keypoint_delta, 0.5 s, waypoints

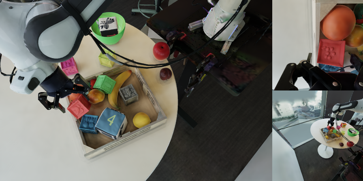R -205 572 235, 28 93 -22, 89 -17 42, 88. Camera 648, 0 89 45, 100 0 0

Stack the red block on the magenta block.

R499499500536493516464506483
